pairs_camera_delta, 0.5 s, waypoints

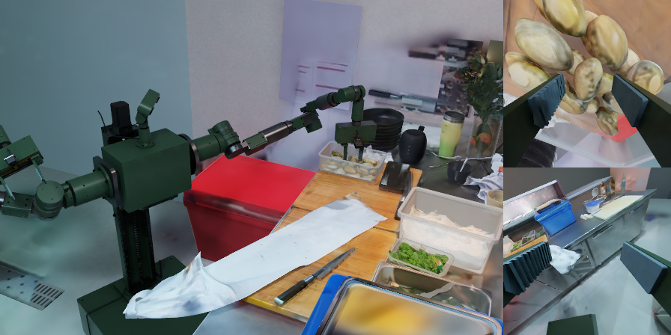R -630 54 1466, 58 68 -46, -82 49 -31, 86. L 411 -40 2122, 0 88 48, -98 8 -15, 57. Base. Head 48 29. Camera 1067, 0 -88 -47

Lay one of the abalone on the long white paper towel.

R: position x=+0 y=+0 z=+0 rotation rx=-0.1 ry=+0.0 rz=+0.0 | L: position x=+1 y=+18 z=+11 rotation rx=+0.1 ry=-0.2 rz=-0.2 grip=+1 | base forward=+0 left=+0 turn_left=+0.0 | head pan=-0.1 tilt=-0.1
